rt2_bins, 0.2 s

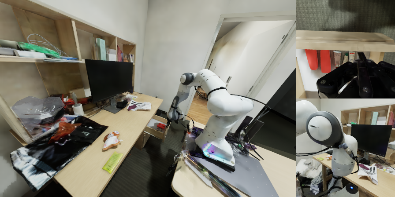R 351 -285 -204, 5 0 -100, -17 99 0, 0. Camera 180 600 554, 46 -79 -42, -83 -54 12

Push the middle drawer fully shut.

0 107 126 122 122 136 127 255
